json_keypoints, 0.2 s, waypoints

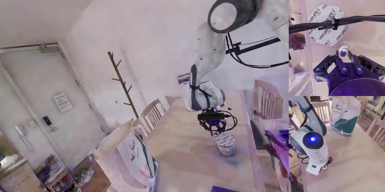R 378 -208 48, 1 13 -99, 100 -6 1, 42. Camera 266 519 620, 56 -79 -24, -81 -46 -37
{"arm": {"points": [376.2, -223.2, 166.8, 346.9, -206.1, 47.6, 408.9, -209.7, 48.0]}}

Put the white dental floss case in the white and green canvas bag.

{"arm": {"points": [399.7, -204.3, 266.8, 393.2, -184.0, 148.2, 414.9, -187.0, 148.6]}}
